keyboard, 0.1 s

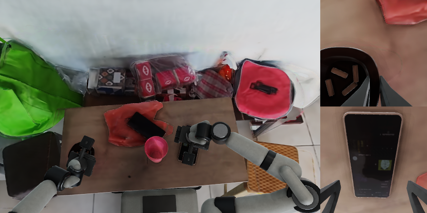R 125 986 273, 2 100 7, -97 1 26, 89. L -291 993 205, 15 88 45, 93 3 -37, 13. Camera 1048, 0 92 40, 100 1 0

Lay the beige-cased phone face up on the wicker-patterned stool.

R> d1 f6 w1 L> a7 r3 w1 j1 x13
